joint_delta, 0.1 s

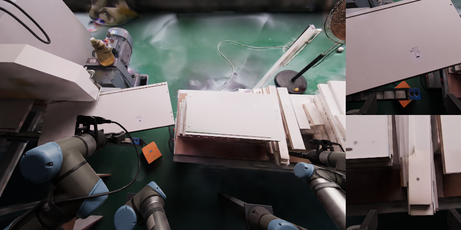R joints -105 -86 -133 -38 93 -12, 387 -600 270, 25 -2 -97, -6 -100 1, 87. L joints -46 -53 -109 -86 72 42, 371 423 592, 49 1 -87, -3 -100 -3, 88. Camera 231 125 1150, 39 7 -92, 7 -100 -4

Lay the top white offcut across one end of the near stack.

R466412503559503468500
